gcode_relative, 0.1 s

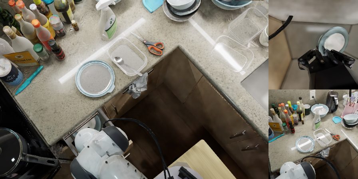R 495 50 -312, 22 0 -98, 98 2 22, 22. Camera 221 -22 1258, 22 -17 -96, -62 -78 0

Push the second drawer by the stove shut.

G91 G1 X-8.7 Y0.0 Z21.6 A0.0 B1.0 C0.0 S21.8
